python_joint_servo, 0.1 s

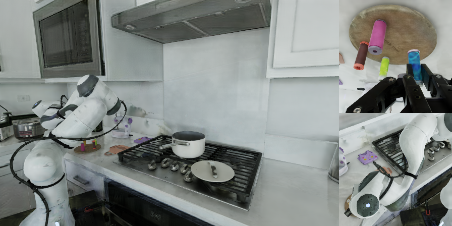R joints -8 48 103 -137 -91 103 101, 532 -147 92, 30 -55 -78, 81 57 -9, 15. Camera -811 -56 465, 82 -54 -17, -55 -84 -1
arm.servo_j([-0.135, 0.831, 1.794, -2.397, -1.589, 1.791, 1.754])
arm.gripper.move(0.015)

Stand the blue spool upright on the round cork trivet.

arm.servo_j([-0.102, 0.806, 1.753, -2.400, -1.644, 1.796, 1.832])
arm.gripper.move(0.000)
